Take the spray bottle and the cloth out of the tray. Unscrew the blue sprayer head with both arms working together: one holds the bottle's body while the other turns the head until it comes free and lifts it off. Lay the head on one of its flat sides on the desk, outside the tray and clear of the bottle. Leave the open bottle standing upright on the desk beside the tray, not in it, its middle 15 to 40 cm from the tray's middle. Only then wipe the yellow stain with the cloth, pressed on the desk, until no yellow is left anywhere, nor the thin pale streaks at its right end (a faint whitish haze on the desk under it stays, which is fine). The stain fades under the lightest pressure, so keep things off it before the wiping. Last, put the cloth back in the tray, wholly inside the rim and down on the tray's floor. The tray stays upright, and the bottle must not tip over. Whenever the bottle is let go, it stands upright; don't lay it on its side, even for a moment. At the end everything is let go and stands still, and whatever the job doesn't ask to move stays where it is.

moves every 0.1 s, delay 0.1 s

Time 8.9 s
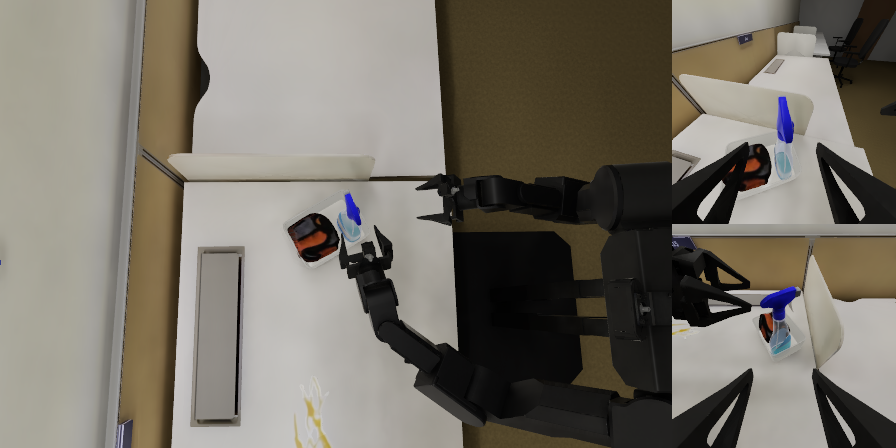C580 R550771312413550498498500600067e657789325 L514770297477534591597500525071e574767197

L496509528499501499485e487486518
L494510528499500500491e486484517
L494510522498500500487
L498510519499500499492
L499508514499500500491
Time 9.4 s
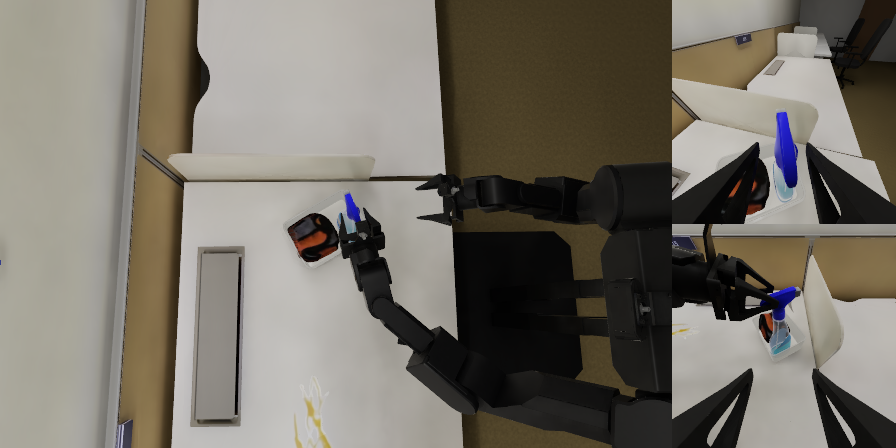C580 R550771312413550498498500600067e657789325 L512773309477534591597500525047e570762204

L499506510e493491505
L499502506500500500460e494492501
L500501502499501501460
L499502499499500500472
L499503499499500500477
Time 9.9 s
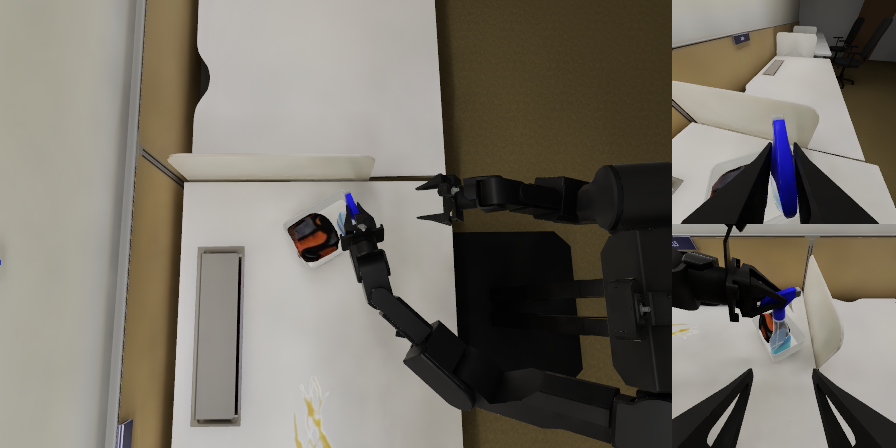C580 R550771312413550498498500600067e657789325 L511774312477534591597500524024e568759206

L499502499500500500477
L499502499500499500477
L500502499
L501502500
hold
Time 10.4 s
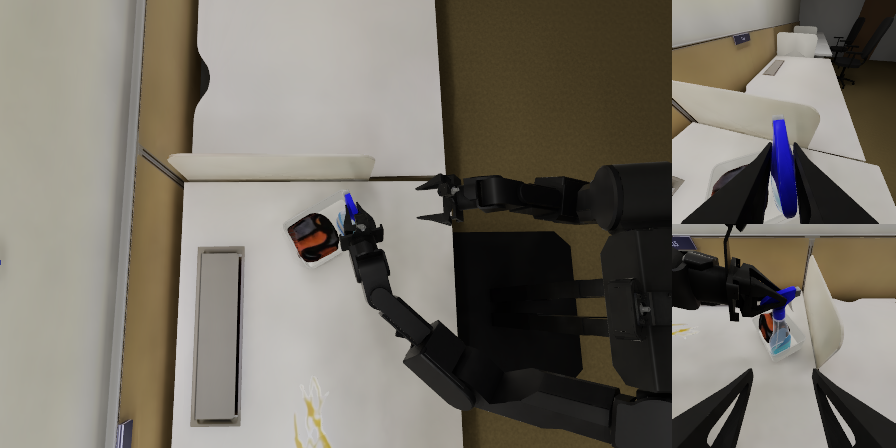C580 R550771312413550498498500600067e657789325 L511774312477534591597500525024e567759206

hold
L500497499
L499494499
L497486499500501500490
L496480499
L494469499501503501490e486481495
L494459499503505501490e483476494
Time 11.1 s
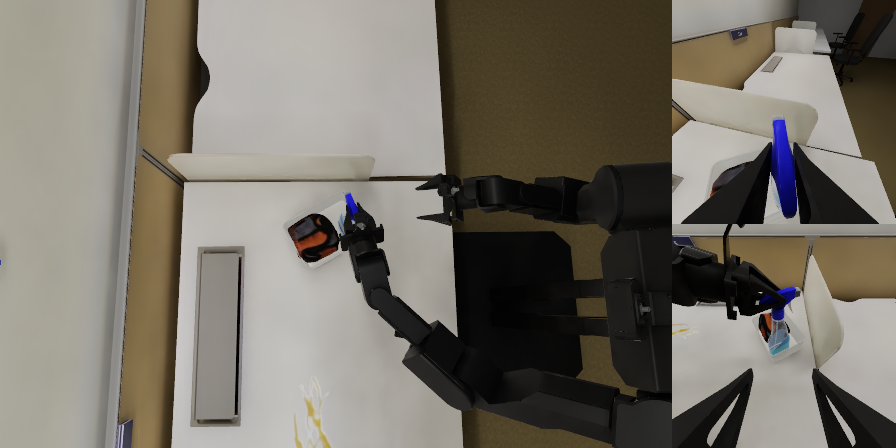C580 R550771312413550498498500600067e657789325 L511769312481535592598497521023e565755206

L493456497500506505490
L495457497501506502490
L497460498501507501490
L493459497501505502490
L493466498501503502490
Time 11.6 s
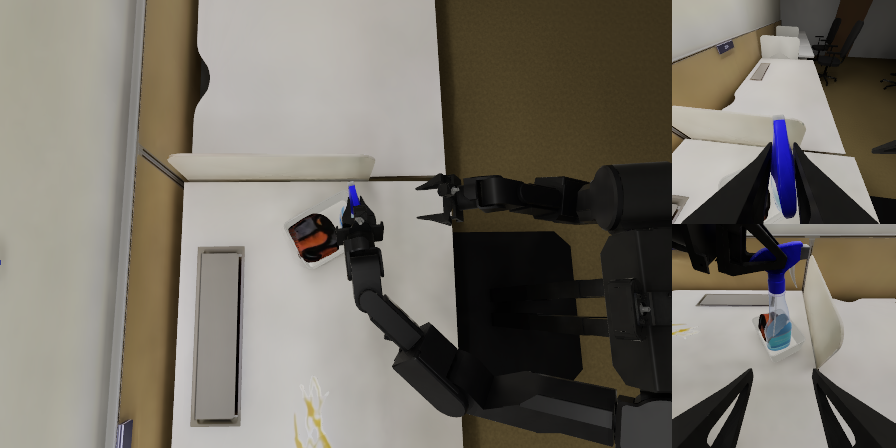C580 R550771312413550498498500600067e657789325 L511753311491537593600499510023e559746205

L495474499502503501490e489478497
L496484499e493485496
L496494498
L496499497
L496499497
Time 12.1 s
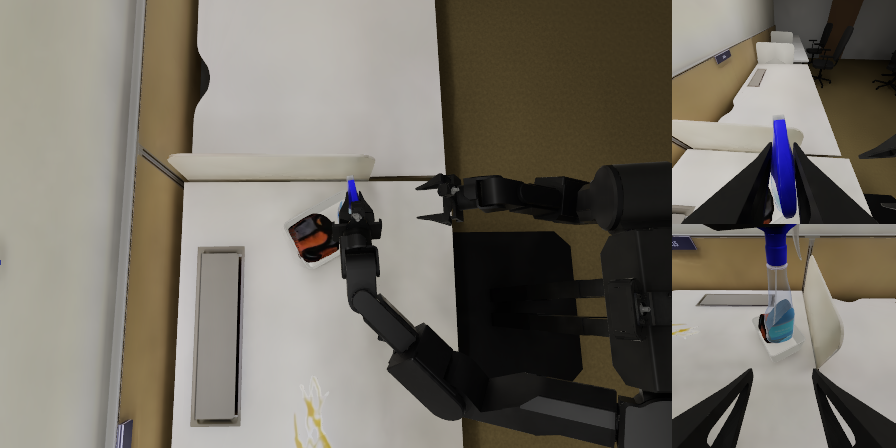C580 R550771312413550498498500600067e657789325 L511747312495535594600499506023e556740205

L497499497
L497498497
L498498497
L499499498
hold
hold
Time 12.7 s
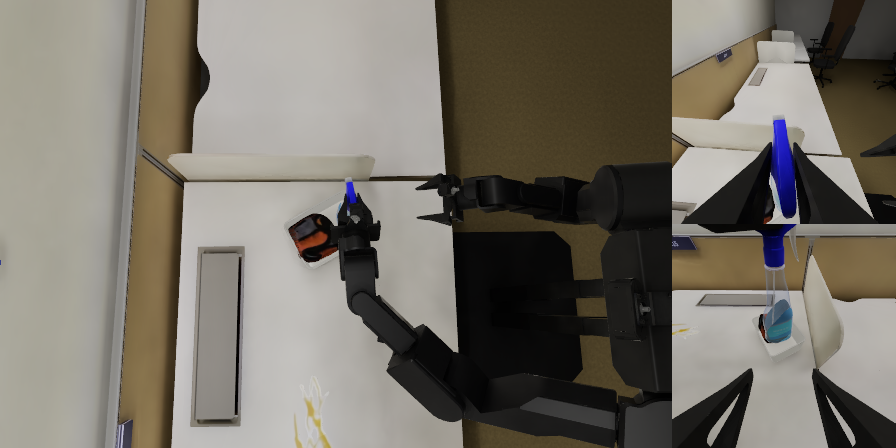C580 R550771312413550498498500600067e657789325 L510747311494535593600499507023e556741204

hold
L504499495
L508499489500502500490
L514498481501504500490
L517500478502505499490
L521500474502506499490e506510471
L522498471502506500490e506509468
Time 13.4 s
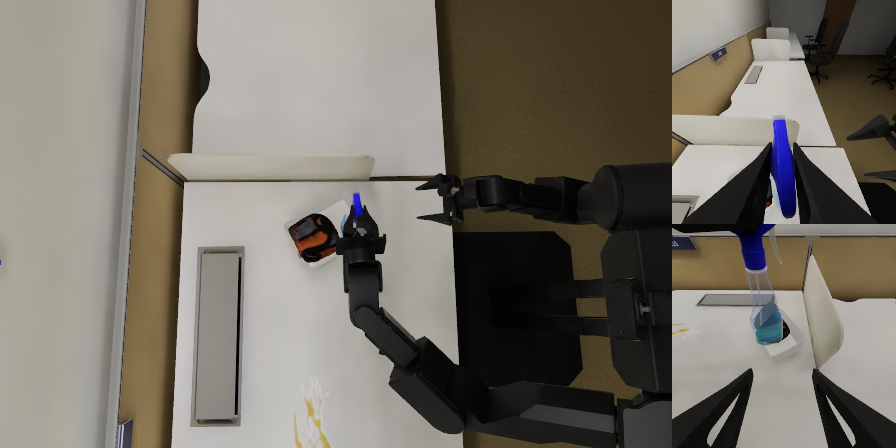C580 R550771312413550498498500600067e657789325 L515746302499535594600498502023e558743196

L519500478500505502490
R498500500 L522501480501505500490
R497501500500499499500 L526502477501507499490
R497502499 L524501476501506500490
R491502499501498497500 L520503473500505499490
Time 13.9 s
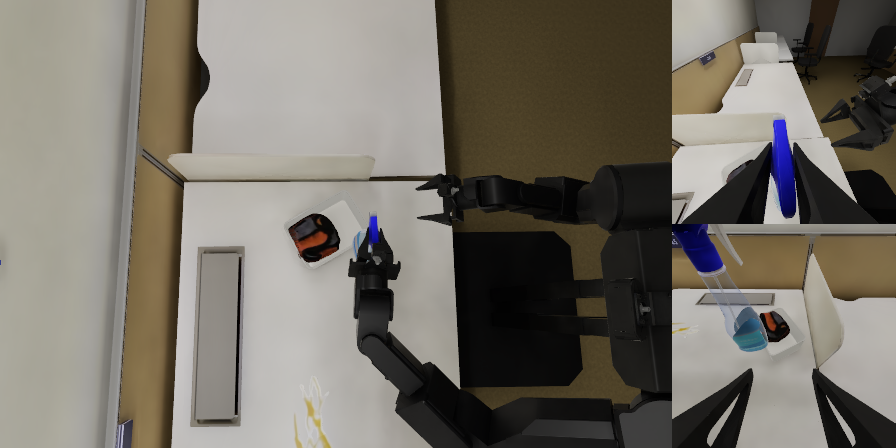C580 R550771312414551498498500600067e656789325 L523746289506535593600501493023e561746183

R486505498502497495500 L525502473501507499490
R483504498501496497500 L523502476500506500490
R481507498502495494500 L523505475500505499490
R477511498504494491500 L526507474501507499490
R476507497503494494500 L522508477500506499490
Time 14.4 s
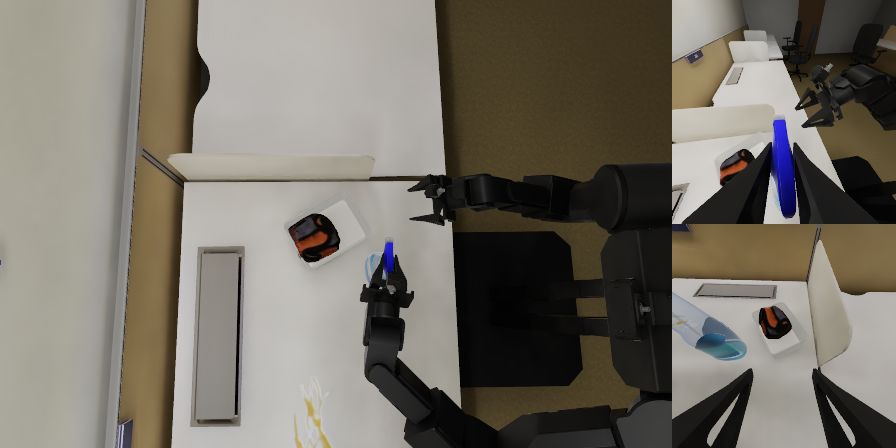C580 R542774311420560494492499600067e644790328 L533746274516535592598500483023e566747170

R473511497503493492500 L519511477500504499490
R469516496504491488500 L523511476501505500490
R469512499504493491500 L521511479501505499490
R470511500504493491500 L518513480500504498490
R471517496504491487500e458483525 L519514479501504499490
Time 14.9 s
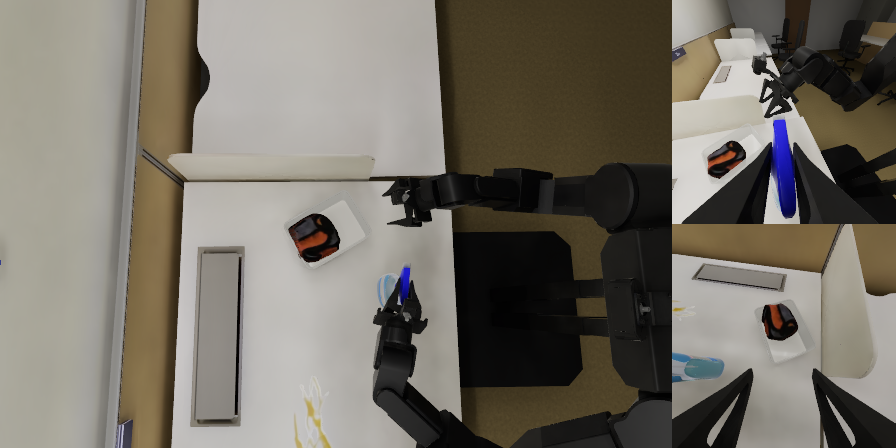C580 R530779307432572486478498598067e625787333 L541751263522536591597501476023e572749160

R469514499504493489500e459481527 L519515481501504498490
R468512503505494490500 L517520480500503498490
R469518500504493487500 L518519479501504499490
R472516499504493488500e462478518 L516518481
R471515503504495490500e464474521 L514519480500502499490
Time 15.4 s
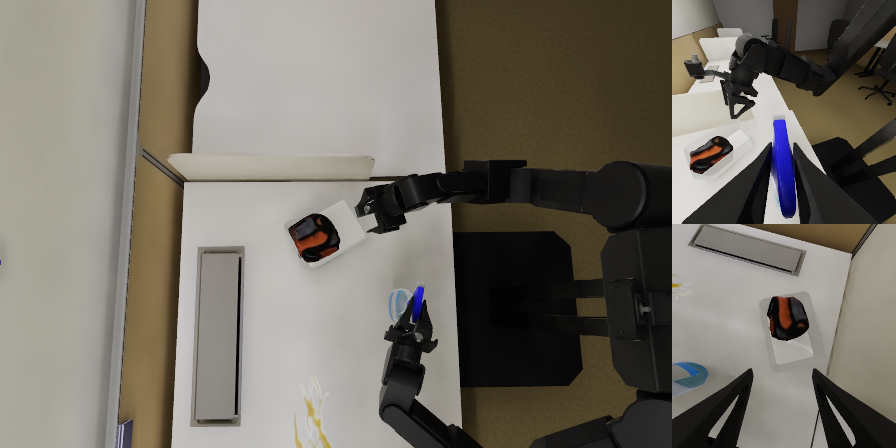C580 R516784303447582481466500594067e609780339 L548760253528536589596499471023e578751154

R471521507506494489500 L517518479501503500490
R477519506504496491500 L512514484
R479520504503497492500 L512516485501501498490
R479524501502496492500e475479509 L513515485501503500490
R483520503502498493500e479479512 L508512489
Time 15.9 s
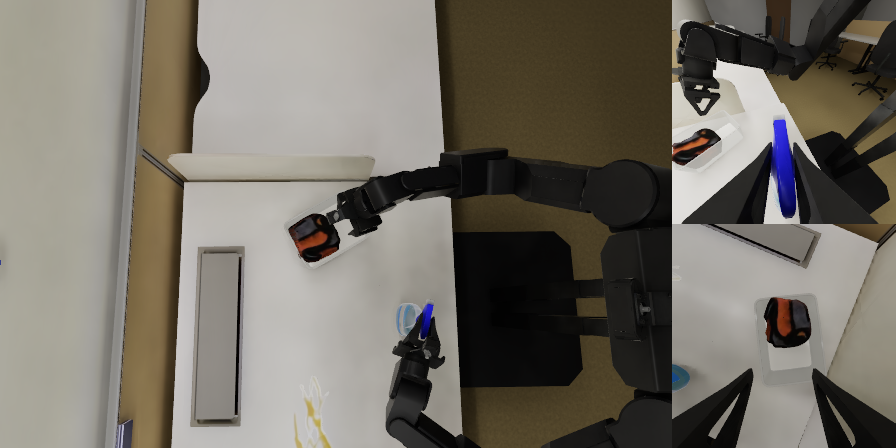C580 R505792301459589479457502590067e596772342 L555767245533535588594501465023e584755149

R487517511505500496500 L505512491
R489519513503501497500 L504511493501500499490
R490520511503500496500 L504512492
R491516507502500497500e491489506 L502511495
R493513506e493489507 L501508497
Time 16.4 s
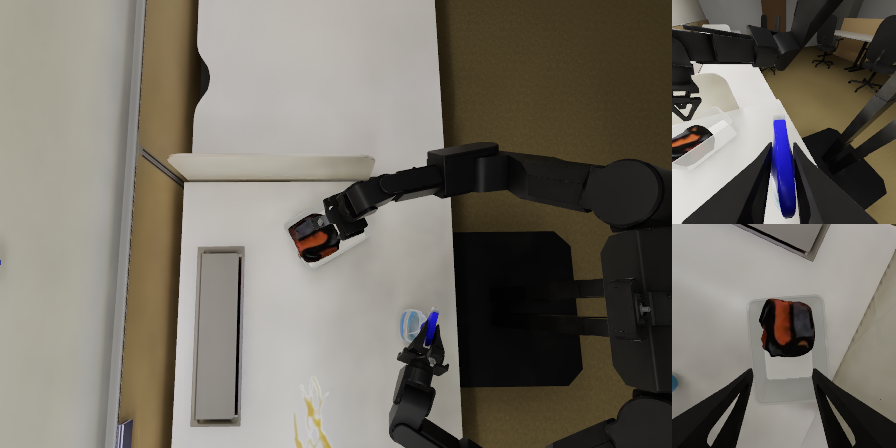C580 R499800301463591480455501590067e589768343 L557773241533536587593501464023e588758148

R496511508 L501506498e501499498
R497510514502502499500 L500506499501500498490e500498498
R498507513 L501505497
R498506512 L499505499
R497508511e496491508 L500504500
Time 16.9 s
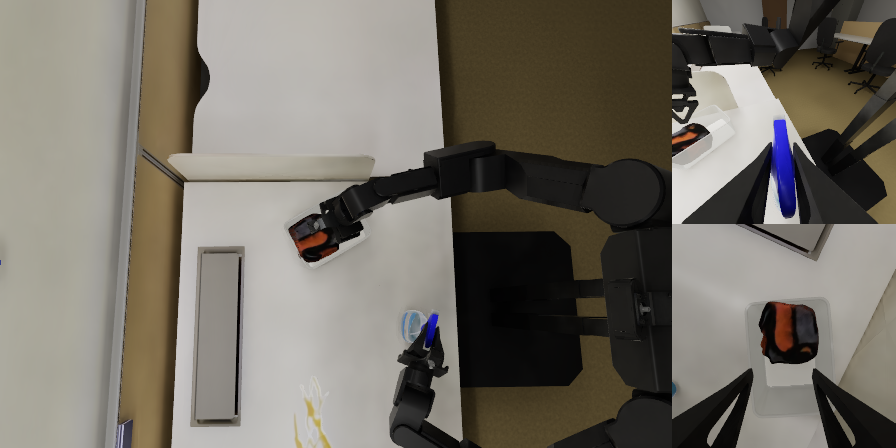C580 R497803301463591480456502590067e587766343 L558774241534535588593500464023e589758148

R496509510503501499500e495490508 L499504501
R497506512503501499500 L501504501
R498503512 L500504501e498497498
R500502512 L499503501e498496498
R500501511 L500503499
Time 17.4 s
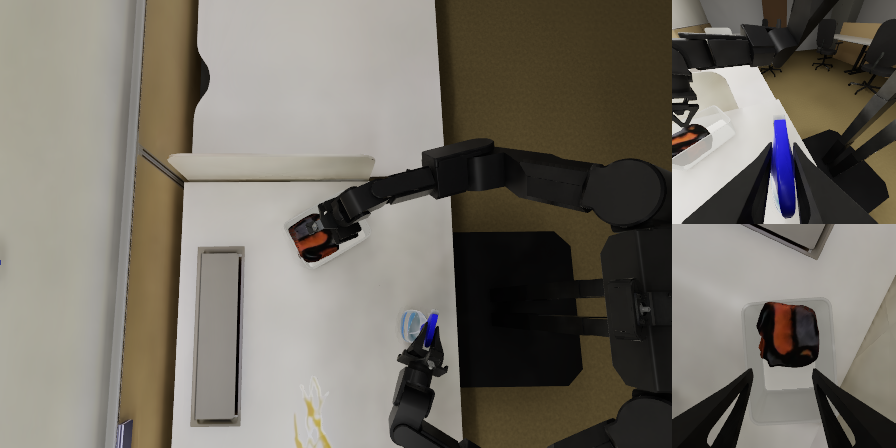C580 R497805301463591481456501590067e586765343 L558775241534533588593500464023e589758148

R500501511 L500502499
R499501509 L500503499
R499501504 L500503499
L500502499
L500503499
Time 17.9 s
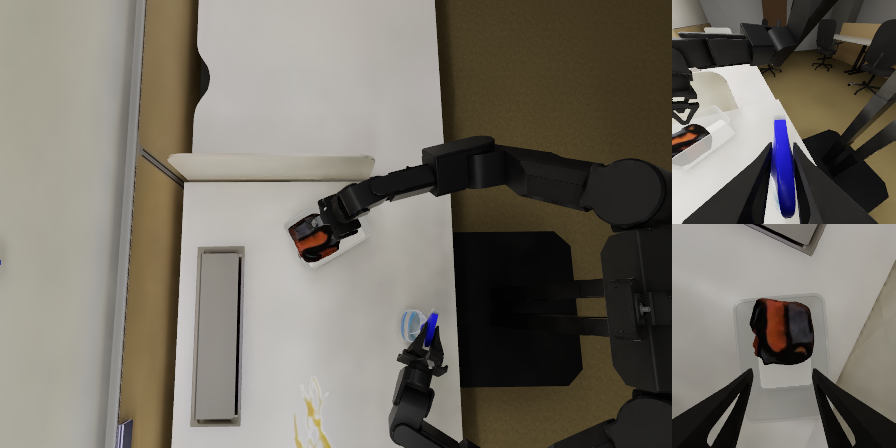C580 R496805304463591483457500590067e586764344 L558775241534533588593500464023e589757147

L500503499
L500502499
L500502499
L500502499
hold
R497503499500498500500
R493507497500497500500
R489513496501497499500
R487518492500496499500
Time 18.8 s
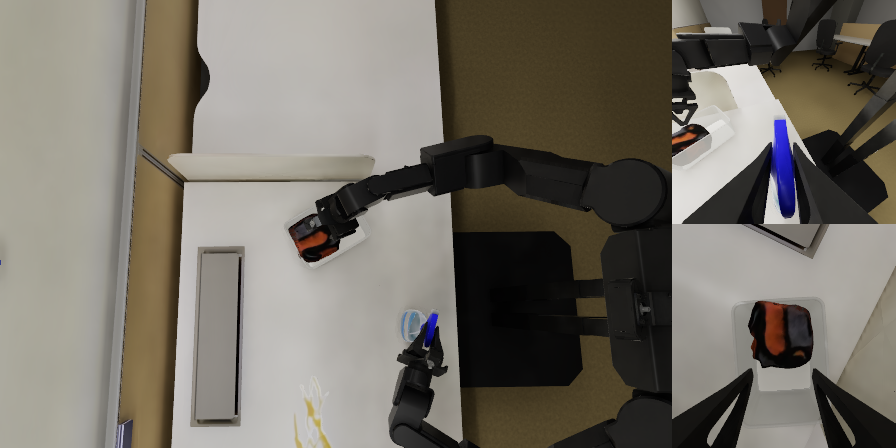C580 R494807305463591482454499589067e584762343 L557775241534533588593500464023e589757147

R487522488500495498500
R489525484500495498500
R491525485500496498500
R495525488500497498500
R498522491
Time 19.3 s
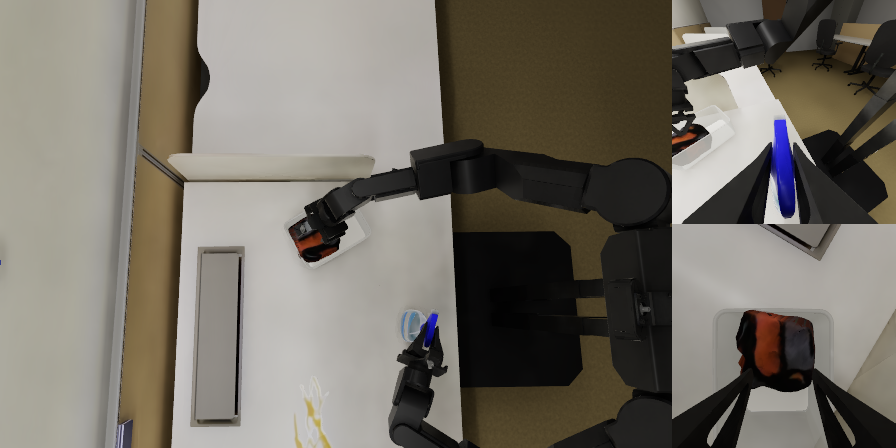C580 R487816303464591480448499586067e578759339 L557775241534533588593500464023e589757147

R500519490
R501515489
R501512489
R504511490500499498460
R506511490500499498460
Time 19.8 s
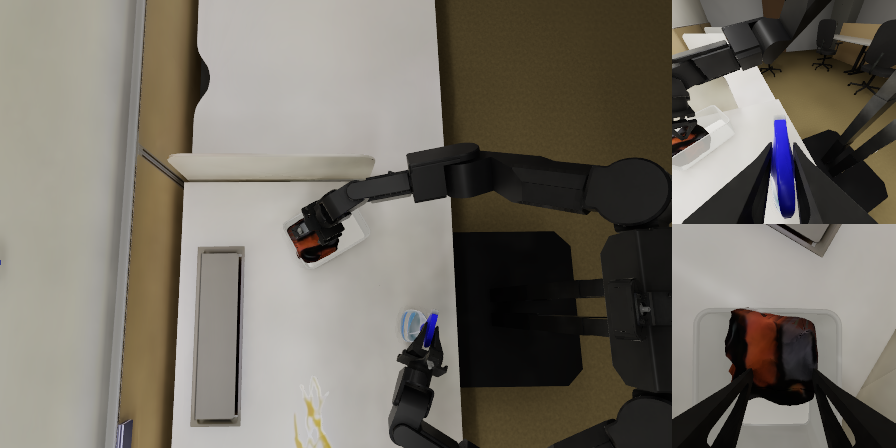C580 R486820303463591479449499586043e575758337 L557775241534533588593500464023e589757147

R505509489500499498460
R506509489500498498468
R505508489500498498471
R505508489500499499471
R505507490499499499471
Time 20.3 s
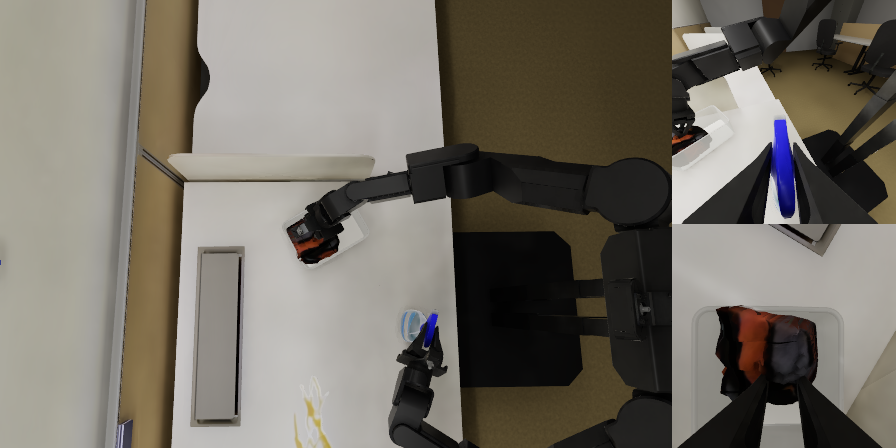C580 R486820302464591480449498586030e575758337 L557775241534533588593500464023e589757147

R505507491
R505507495
R505506499
R505506500
R505506500
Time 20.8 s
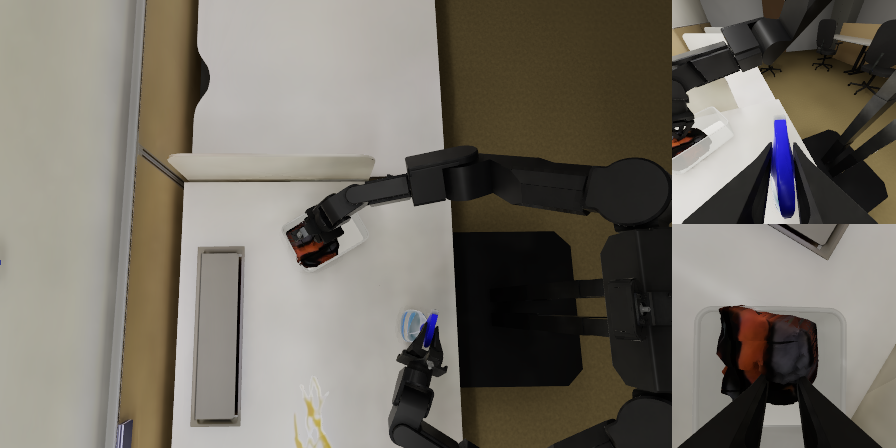C580 R486821300464591479448499585030e575759336 L557775241534533588593500464023e589757147

R504505500
R505501501
R506496501
R507485502
R505475505499500502490
R500459509498500506490
R496444514497501509490
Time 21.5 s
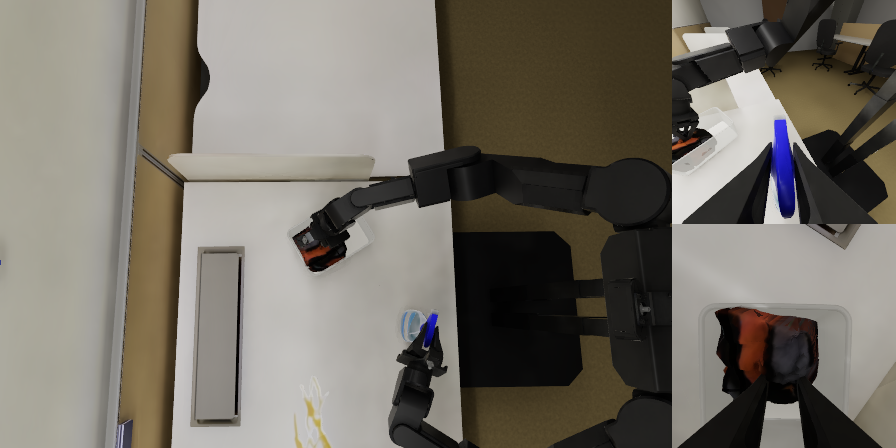C580 R492819297470593478446502584030e578761338 L557775241534533588593500464023e589757147

R490428513495501513490
R489423509495501514490
R491428507495500514490
R493432506495500513490
R494444509497501511490
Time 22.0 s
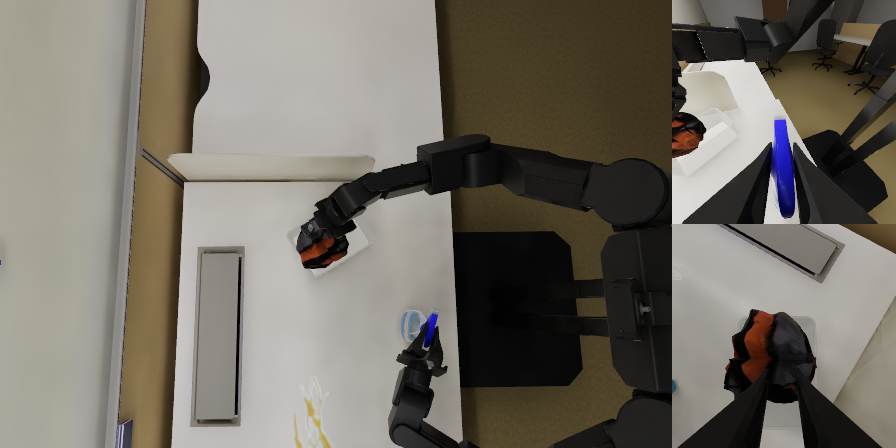C580 R492795299459587472446502584030e583761345 L557775241534533588593500464023e589757147

R495453510498501510490
R495467509499501507490
R495476509499501505490
R495480509500501504490
R494480510500501505490
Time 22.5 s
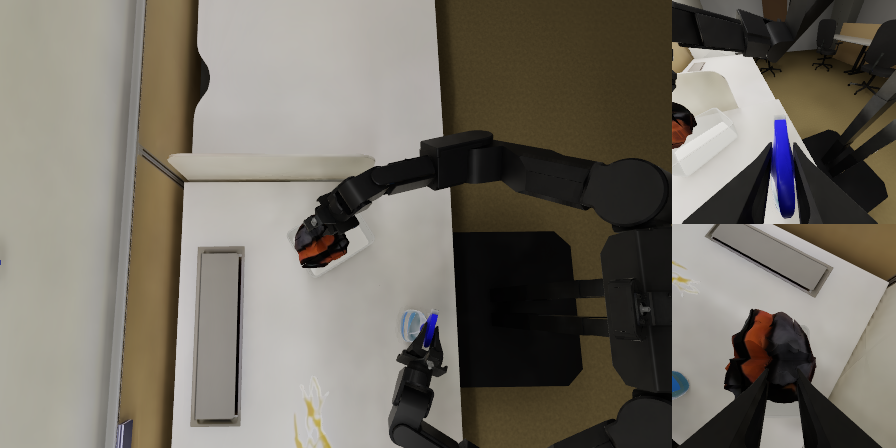C580 R492788299456584470446502584030e584760347 L557775241534533588593500464023e589757147

R494480510500501505490
R494480510500501505490
R495484508500501504490
R496489503
R497492500
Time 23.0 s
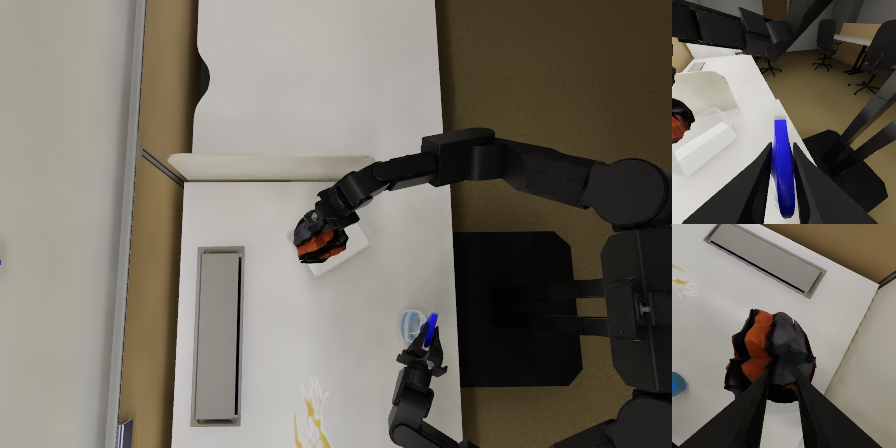C580 R492786301453583471447500585030e585760348 L557775241534533588593500464023e589757147

R497493500
R498495500
R499498500
hold
hold
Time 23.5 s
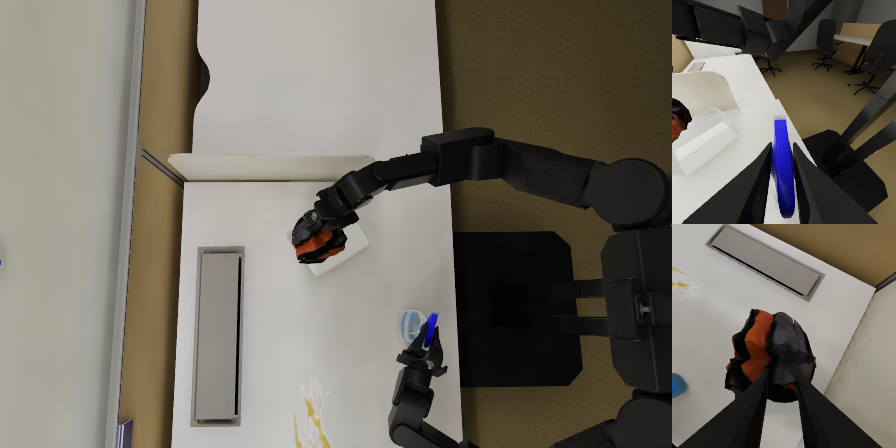C580 R491784301452583470447500585030e584760348 L557775241534533588593500464023e589757147

hold
hold
hold
hold
R500500501500500500480
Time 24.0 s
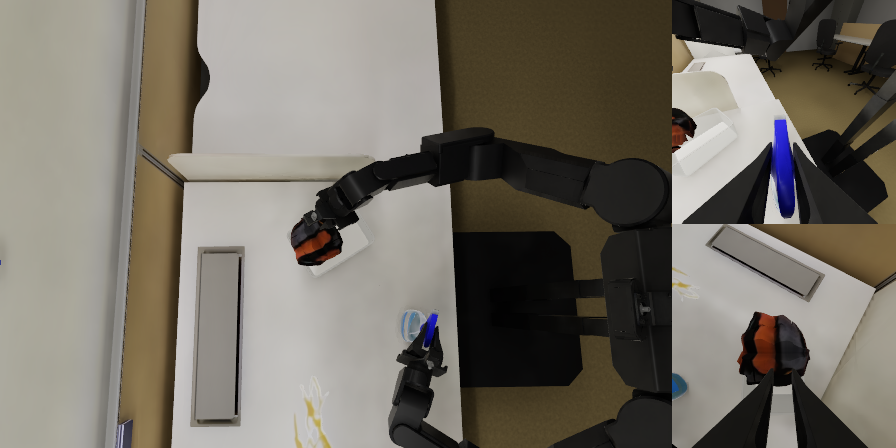C580 R491784301452582470447500585000e584759348 L557775241534533588593500464023e589757147

hold
hold
hold
hold
hold
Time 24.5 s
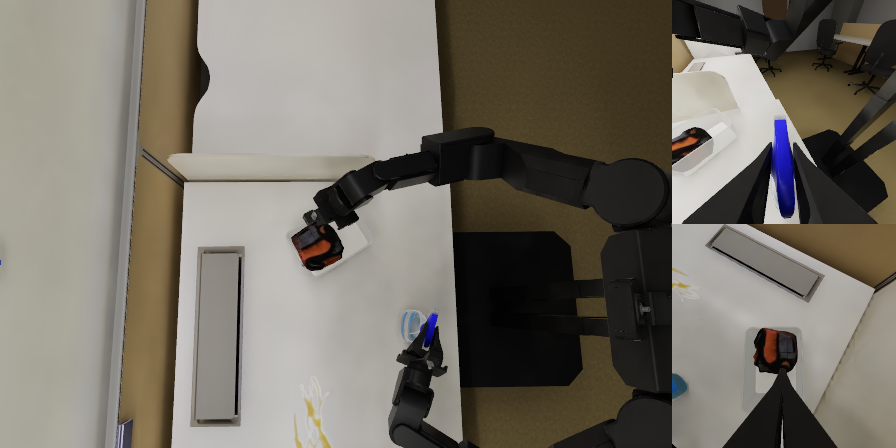C580 R491784301452582470447500585000e584759348 L557775241534533588593500464023e589757147

hold
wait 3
R501506499500500500516
R502512498500500500516
R505522496501500498540
R508532495502500497528
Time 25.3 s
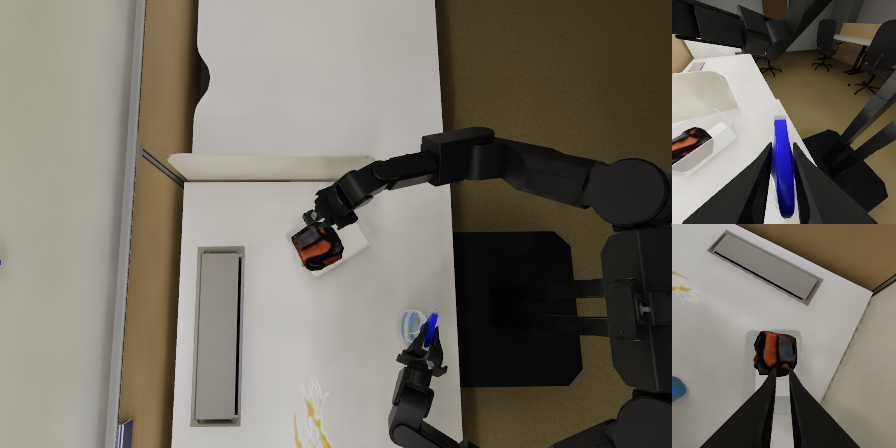C580 R490783301449581470447499585027e585760348 L557775241534533588593500464023e589757147

R511540492502500494534
R512542492503500491521
R509535489503499492511
R508530487503499493505
R508527488503499492500
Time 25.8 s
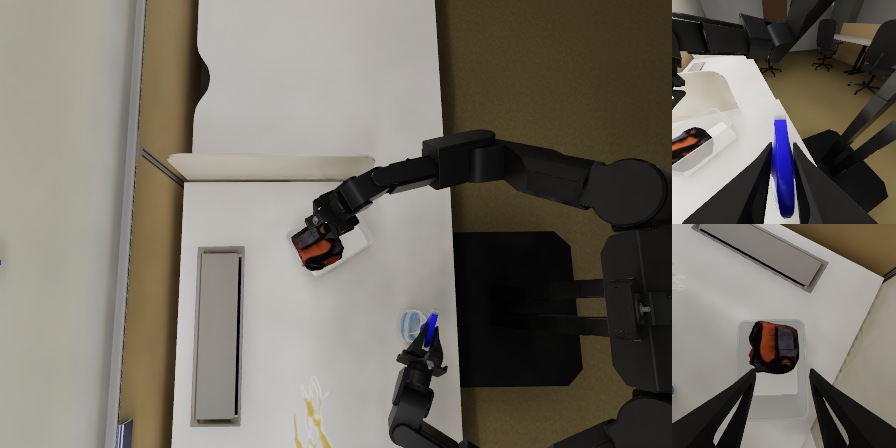C580 R492794301454585474448498585062e586762347 L557775241534533588593500464023e589757147

R507525488502499493500
R505521489502499494500
R505518490502499495500
R505516490502499495500
R504515490502499495500
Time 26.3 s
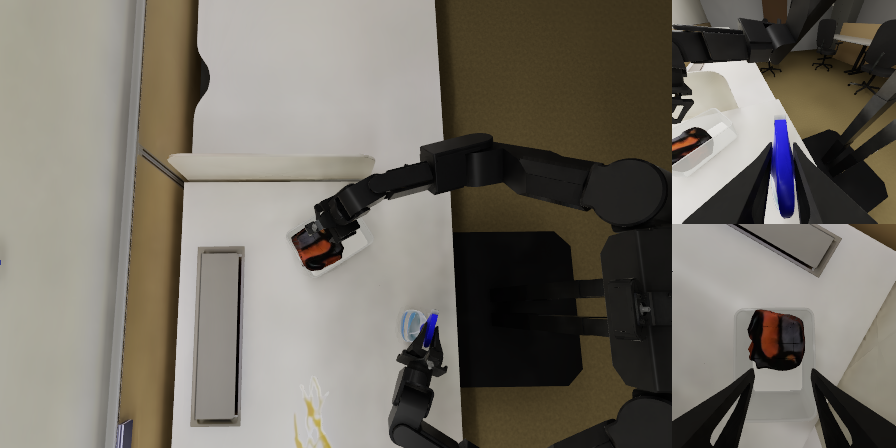C580 R495802300462590477448499585064e584762345 L557775241534533588593500464023e589757147

R503515489502499496500
R502513490501499496500
R502509490501499497500
R501506491
R501505490
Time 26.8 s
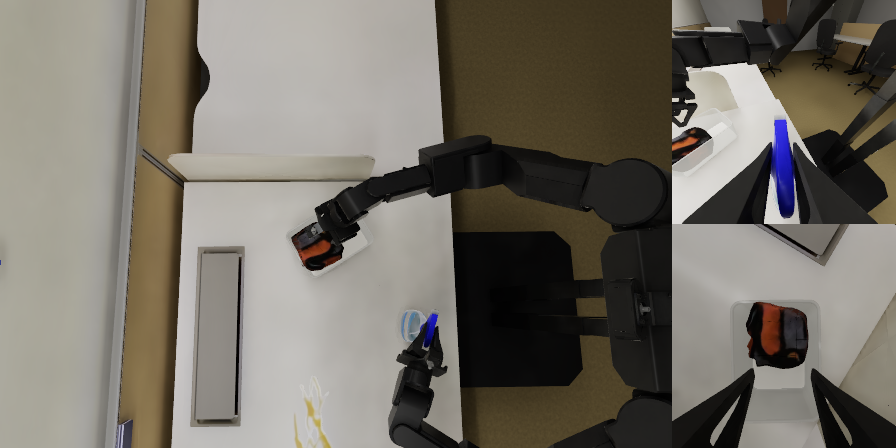C580 R496804300464591479448499585064e584763343 L557775241534533588593500464023e589757147

R500505490
R500504490
R501503493
R501502498
R500502501
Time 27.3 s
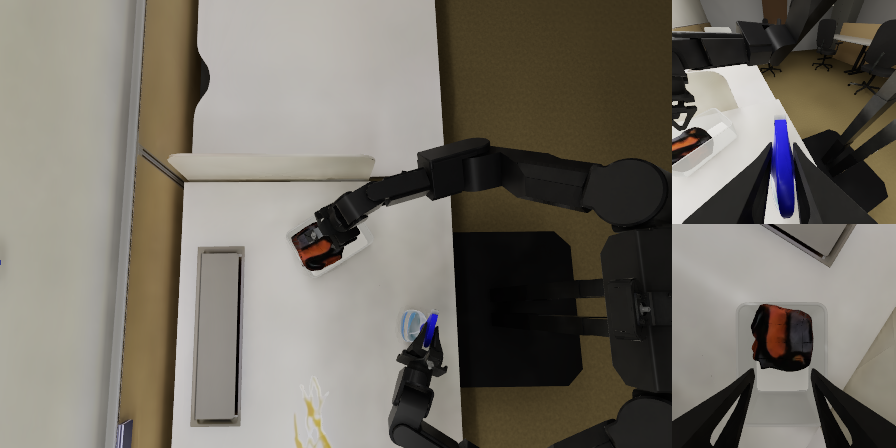C580 R496805297465591479447500585064e583763342 L557775241534533588593500464023e589757147

hold
hold
hold
hold
R498505497
R495511494
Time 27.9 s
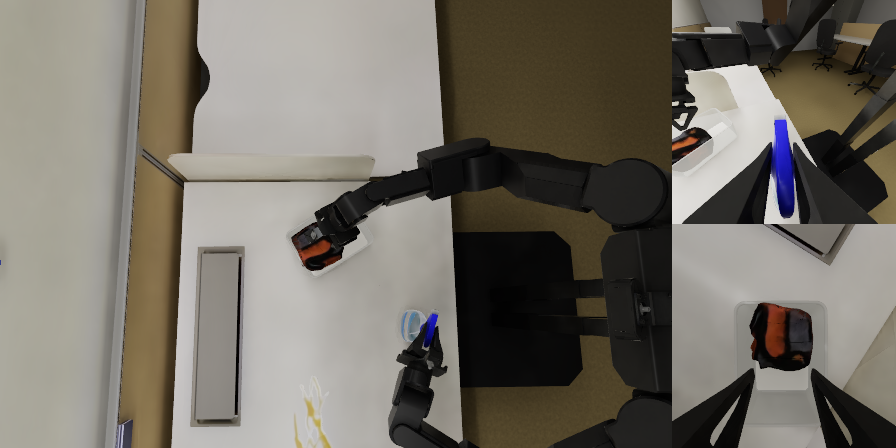C580 R495806298465591479447499585064e582763341 L557775241534533588593500464023e589757147

R493519490
R493524488
R494527490
R495528492
R497525497
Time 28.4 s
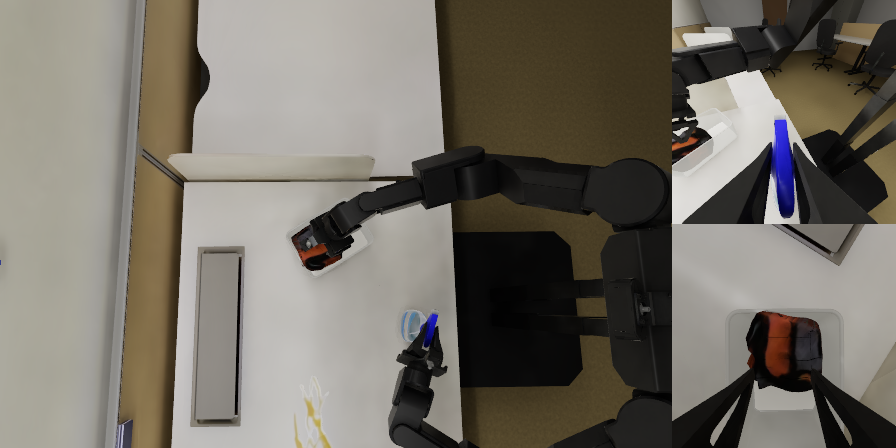C580 R491817293465591479447499585064e579763336 L557775241534533588593500464023e589757147

R498522499
R499517500
R502516500
R505514500500501498460
R507512501500501497460
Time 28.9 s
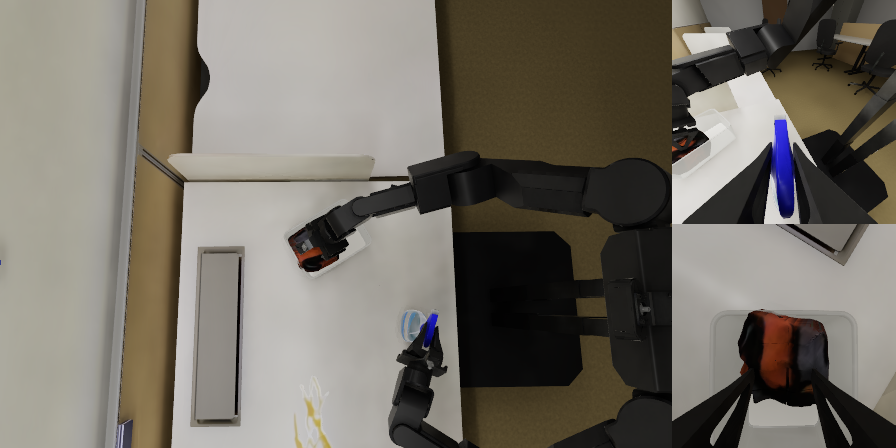C580 R488820292463590478448499585051e577762333 L557775241534533588593500464023e589757147

R508512500500500497460
R509513500500500497470
R508513501500500497472
R508512501500500497472
R508512501500500497472
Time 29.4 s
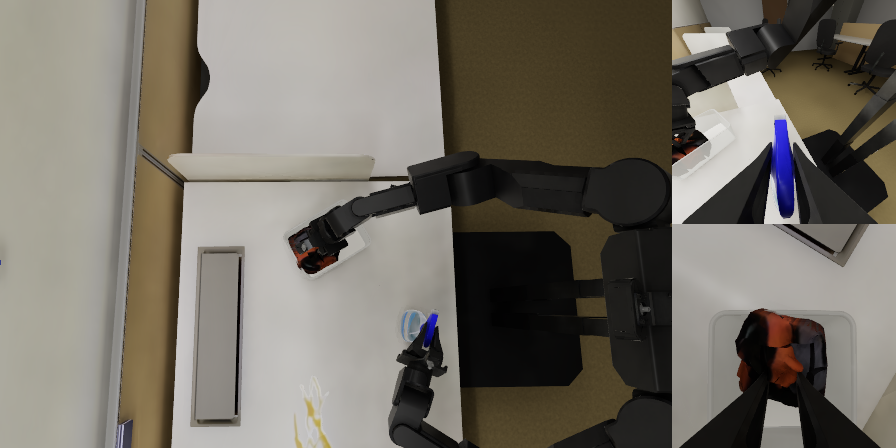C580 R488820292463590478447499585029e577762333 L557775241534533588593500464023e589757147

R508512501
R508512501501500497490
R508511501
R508511501
R508511501
R508511501
R507510502
R506508504
R506503506
R505498508
R504493509
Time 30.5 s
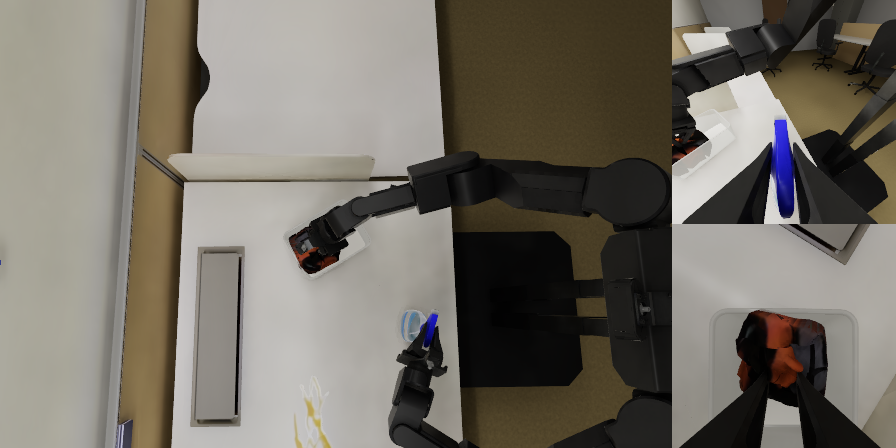C580 R489820292466592479447500585029e577762334 L557775241534533588593500464023e589757147

R502487509
R501484510
R500483510
R499486508
R497488506499501503490
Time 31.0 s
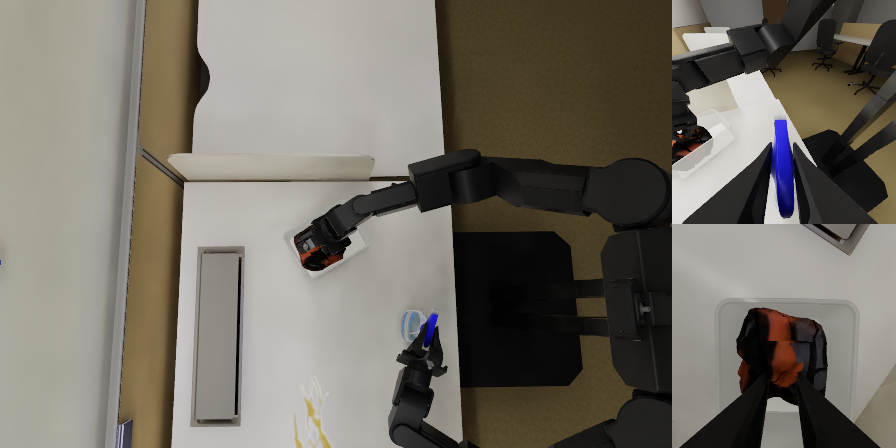C580 R491818293468593480446500584029e577762335 L557775241534533588593500464023e589757147

R497489505499501503490
R497490505499501503490
R496490505499500503490
R496489506499500503490
R497492505
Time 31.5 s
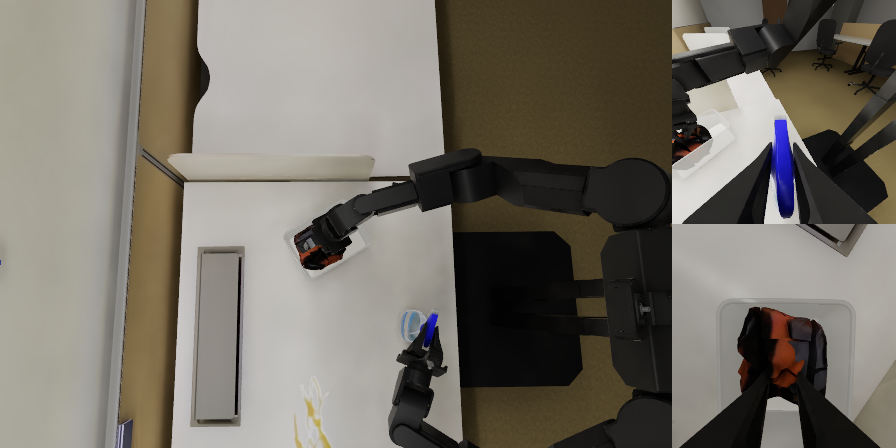C580 R491817294467592480447500585029e578762335 L557775241534533588593500464023e589757147

R497494502
R499498499
R499498499
hold
hold
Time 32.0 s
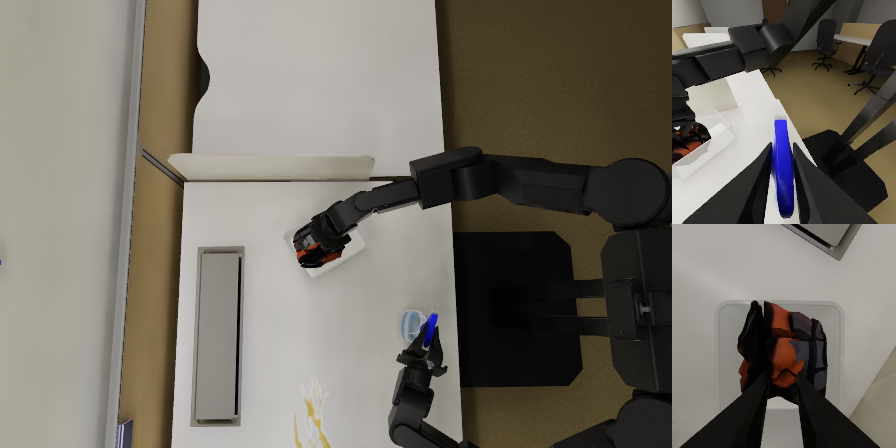C580 R491816295466592480447499585029e578762336 L557775241534533588593500464023e589757147

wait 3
R501494500
R502490501
R502483503
R504481505
R505473505499500503490
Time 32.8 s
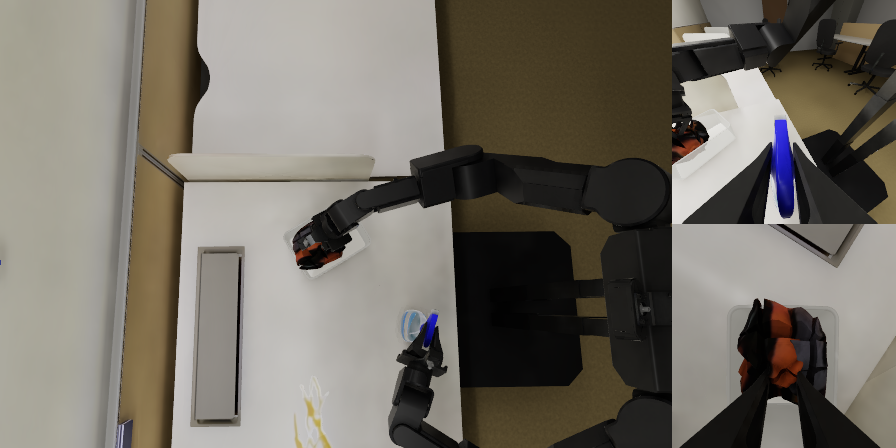C580 R491808295466591479447500585029e580762339 L557775241534533588593500464023e589757147

R505467504497500505490
R506463502496501507490
R506461499496501508490
R508464489496501508490
R508468483496503508490
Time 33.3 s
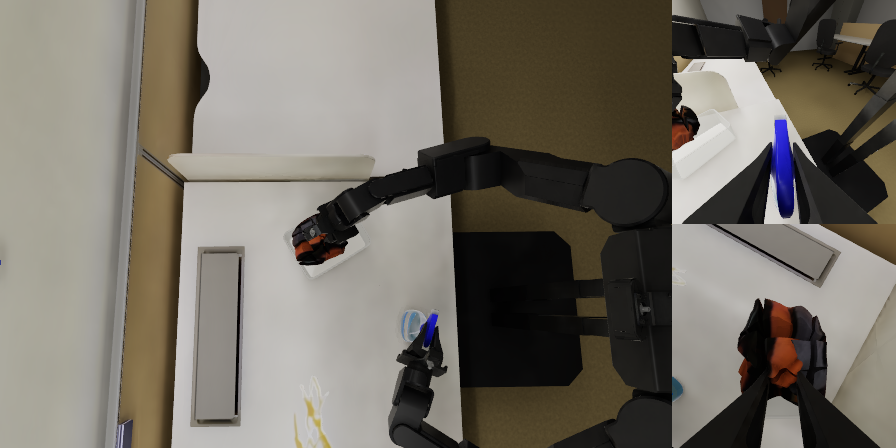C580 R493792295456586474450500586029e583763342 L557775241534533588593500464023e589757147

R508477472497504506490
R507484463498505504490
R505492463497502502490
R505496459498501501490e491505480
R503502464500506499490e489503478
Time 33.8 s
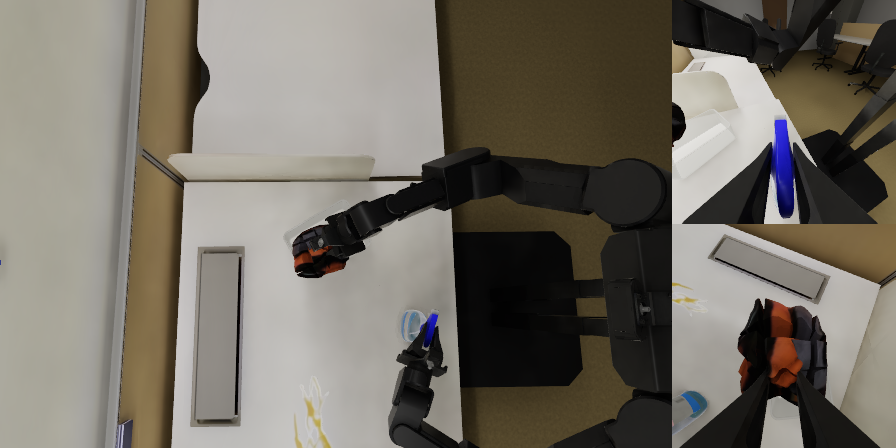C580 R495784284447582479462500593029e583767335 L557775241534533588593500464023e589757147

R503502461501503500490
R501496450499502501490
R499495452500504501490
R498496454499504500490
R498502455500504499490
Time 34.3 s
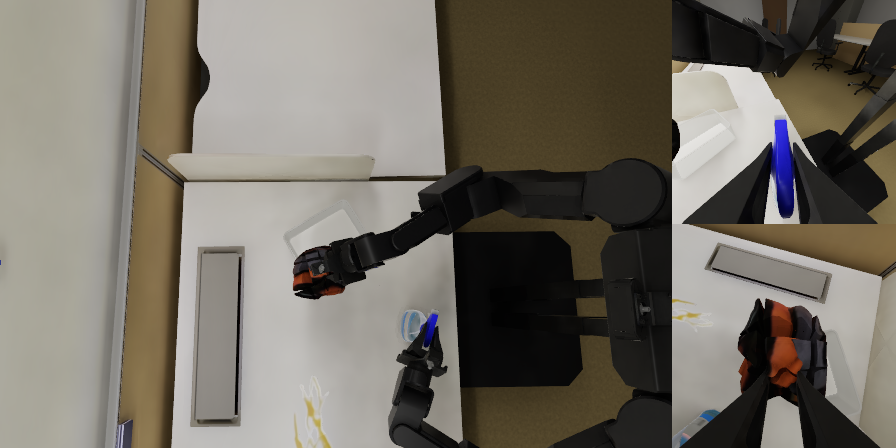C580 R496783268445581483470500595029e580769324 L557775241534533588593500464023e589757147

R498510458501505498490
R499512465501503497490e488495472
R500518467501502495490e488494474
R497521470503503495490
R499520474502502495490
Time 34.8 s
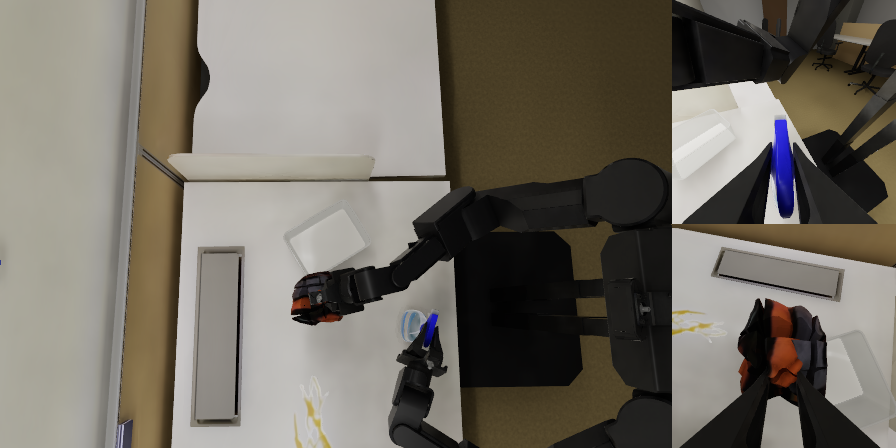C580 R494789255447584488479500598029e576769311 L557775241534533588593500464023e589757147

R502525473502500494490
R500531480503500493490
R501532484503500493490e492492485
R502532483502500493490e492492485
R499532486504499495490
